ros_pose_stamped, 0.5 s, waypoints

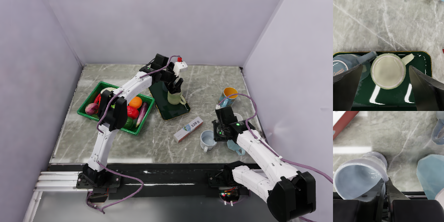R 188 -265 84, 40 -2 -92, 0 -100 2, 7. L 488 -74 139, 29 -77 -57, -94 -35 0, 88. Camera -124 9 863, 51 -2 -86, -1 -100 2
right_pose: {position: {x: 0.1878, y: -0.2646, z: 0.0836}, orientation: {x: 0.979, y: 0.000, z: 0.204, w: 0.008}}
right_gripper: {position: 0.0065}
left_pose: {position: {x: 0.4881, y: -0.0735, z: 0.1392}, orientation: {x: 0.729, y: -0.504, z: 0.380, w: 0.264}}
left_gripper: {position: 0.0882}

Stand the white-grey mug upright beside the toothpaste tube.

right_pose: {position: {x: 0.1824, y: -0.2640, z: 0.0808}, orientation: {x: 0.982, y: -0.005, z: 0.191, w: 0.005}}
right_gripper: {position: 0.0000}
left_pose: {position: {x: 0.4811, y: -0.0694, z: 0.1338}, orientation: {x: 0.735, y: -0.509, z: 0.363, w: 0.263}}
